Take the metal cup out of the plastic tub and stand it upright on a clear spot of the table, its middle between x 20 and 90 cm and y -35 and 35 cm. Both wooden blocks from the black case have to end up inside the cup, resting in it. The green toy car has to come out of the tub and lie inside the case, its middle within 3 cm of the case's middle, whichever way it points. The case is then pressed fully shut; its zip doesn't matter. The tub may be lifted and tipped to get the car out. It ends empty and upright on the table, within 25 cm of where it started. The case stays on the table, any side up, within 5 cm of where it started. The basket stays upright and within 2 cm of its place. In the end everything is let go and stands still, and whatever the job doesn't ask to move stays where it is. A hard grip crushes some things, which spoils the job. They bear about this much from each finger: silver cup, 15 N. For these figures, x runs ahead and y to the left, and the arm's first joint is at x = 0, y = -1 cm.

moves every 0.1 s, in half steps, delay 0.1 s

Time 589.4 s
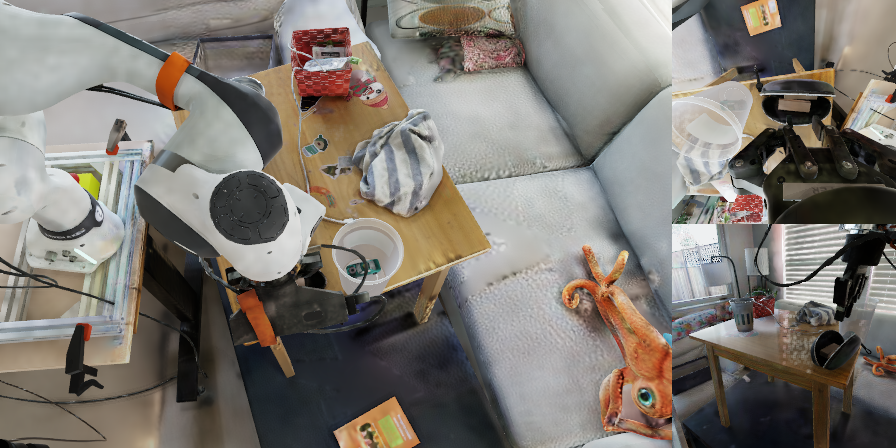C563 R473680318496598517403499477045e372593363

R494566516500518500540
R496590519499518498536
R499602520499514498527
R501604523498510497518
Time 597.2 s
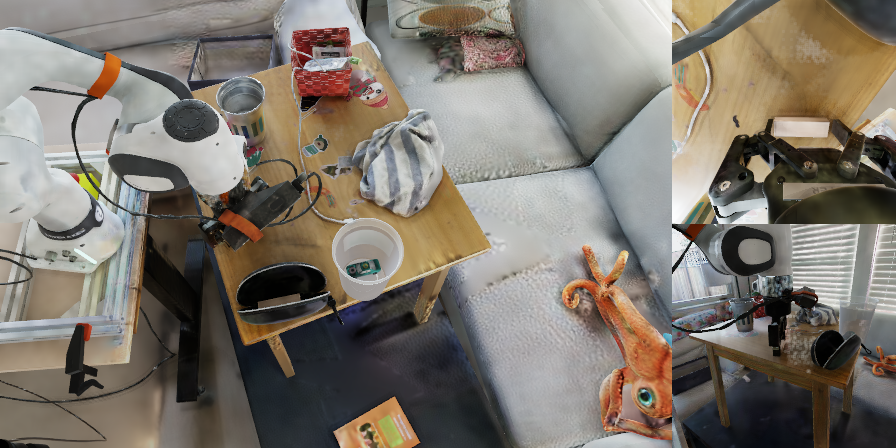C563 R451711356503600503429504430088e343591358

R503486505
R502486506
R500488507
R497490507
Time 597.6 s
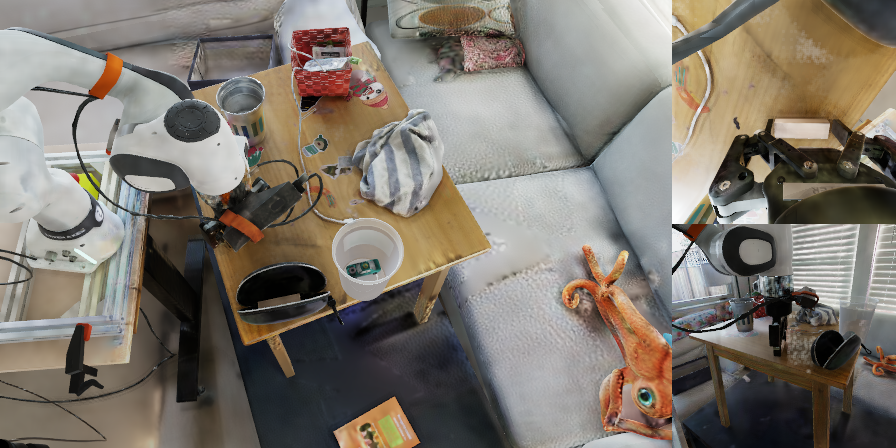C563 R452710355504600503429505430088e343591358

R496494505
R493498504
R493484504
R492468503
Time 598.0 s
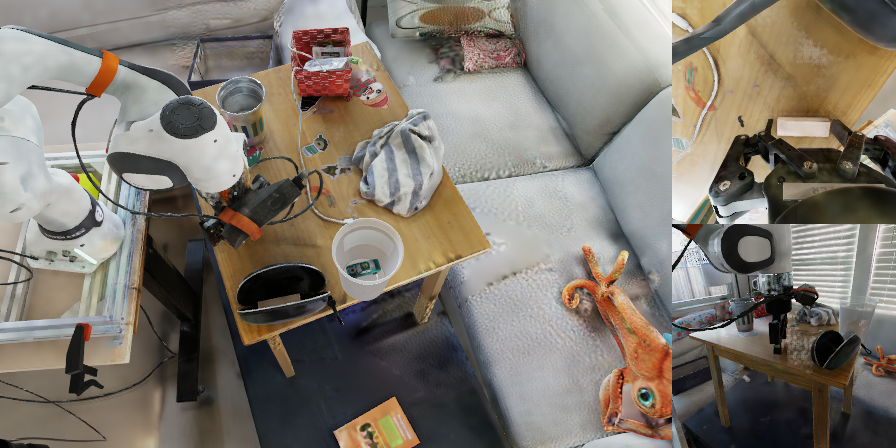C563 R452709356505600504429506430088e341591358

R496422493499504503500
R502382482497508499500
R518358455491520497500
R530352433487528494500
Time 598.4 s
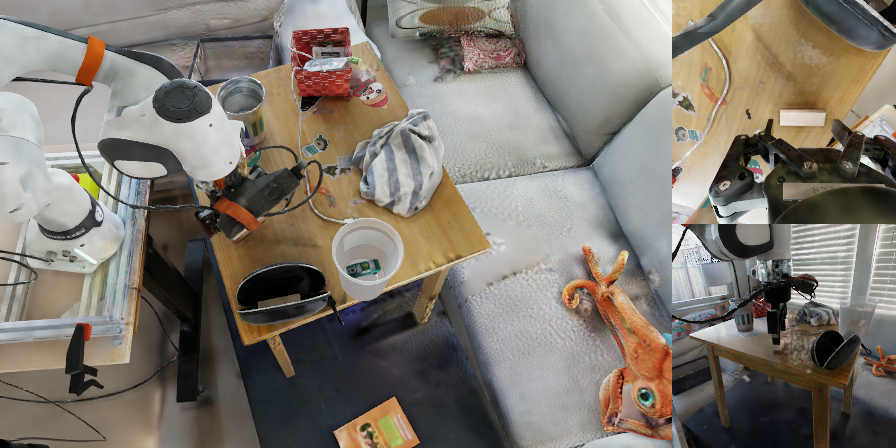C563 R453696355506600503426507433088e336592358

R543384405480542494500
R552416387476552497500
R565458369470562498500
R577488359468568502500
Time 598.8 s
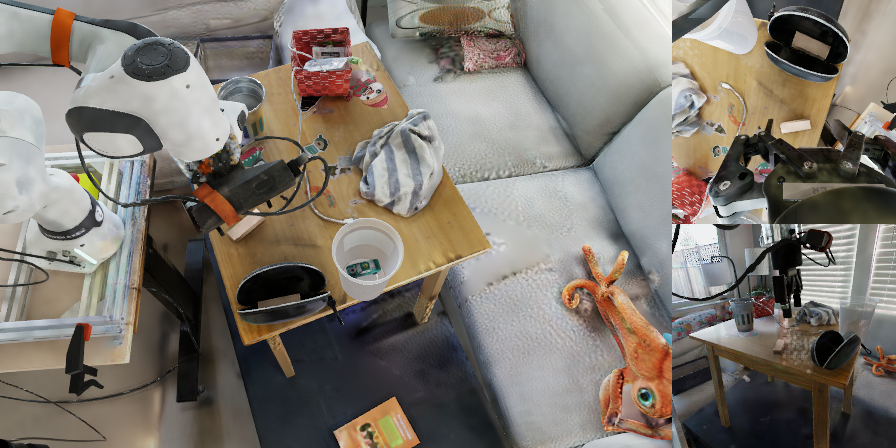C563 R458680343512599493415507449088e333592359

R571508379472558504500
R568516403476546506500
R551516440484528505500
R539510465489514505500
